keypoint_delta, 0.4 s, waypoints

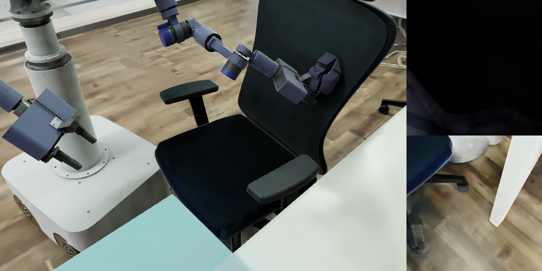R -275 502 542, 68 72 -7, -10 0 -99, 81. L 357 574 889, 82 57 0, 0 1 -100, 43. Camera 1353, 0 64 77, 100 0 0

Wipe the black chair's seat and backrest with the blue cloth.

R490494481504499501500498493 L501501520504499527497500500
